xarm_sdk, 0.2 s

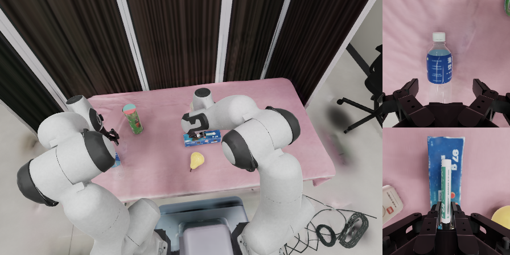R 528 -43 78, -1 0 -100, -100 -7 0, 15. L 447 439 130, -15 -12 -98, 39 -92 5, 85. Camera -140 29 1135, 56 -1 -83, -7 -100 -3
right.set_servo_cartesian([527.9, -43.3, 78.1, 179.7, 0.3, -86.0])
right.set_gripper_position(149)
left.set_servo_cartesian([447.4, 439.4, 130.3, 177.0, 10.5, 22.3])
left.set_gripper_position(847)

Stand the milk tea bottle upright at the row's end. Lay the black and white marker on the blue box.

right.set_servo_cartesian([528.0, -43.2, 78.2, 179.8, 0.3, -86.0])
right.set_gripper_position(2)
left.set_servo_cartesian([445.4, 450.2, 128.4, 179.9, 12.2, 24.8])
left.set_gripper_position(848)
